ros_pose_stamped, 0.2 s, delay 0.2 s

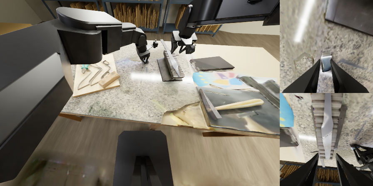R 649 -183 136, 18 1 -98, -6 100 0, 45. L 717 -11 20, 6 -21 -98, -94 -33 1, 29. Base. Camera 220 26 406, 50 0 -87, -1 -100 0
right_pose: {position: {x: 0.6486, y: -0.1833, z: 0.1363}, orientation: {x: -0.030, y: 0.996, z: 0.001, w: 0.089}}
right_gripper: {position: 0.0450}
left_pose: {position: {x: 0.7173, y: -0.0111, z: 0.0200}, orientation: {x: 0.811, y: -0.574, z: 0.086, w: 0.067}}
left_gripper: {position: 0.0286}
base: {forward: 0.0000, left: 0.0000, turn_left: 0.000}

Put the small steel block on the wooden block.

right_pose: {position: {x: 0.6487, y: -0.1837, z: 0.1363}, orientation: {x: -0.030, y: 0.996, z: 0.001, w: 0.089}}
right_gripper: {position: 0.0463}
left_pose: {position: {x: 0.7155, y: -0.0105, z: 0.0290}, orientation: {x: 0.812, y: -0.574, z: 0.083, w: 0.069}}
left_gripper: {position: 0.0000}
base: {forward: 0.0000, left: 0.0000, turn_left: -0.001}
